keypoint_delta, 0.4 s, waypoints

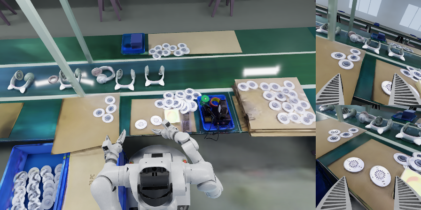R -29 1295 635, -50 61 61, 75 -4 65, 108. L -319 1228 539, -6 39 92, 94 -28 18, 119. Camera 1414, -2 85 53, 100 3 0

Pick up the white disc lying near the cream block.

R432516554508517442459522473 L500500500496501499504499501
